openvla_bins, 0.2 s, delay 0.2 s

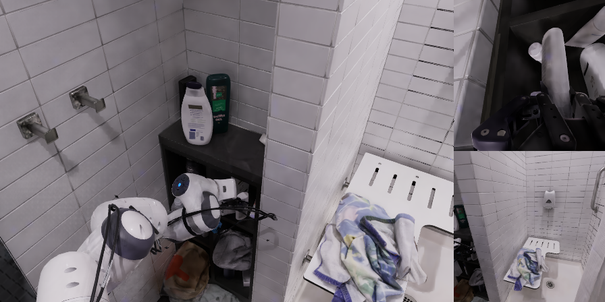R 58 186 1311, 56 26 78, -62 -49 61, 25. Camera 915, 0 -78 -63

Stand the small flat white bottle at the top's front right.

124 127 116 128 128 128 0
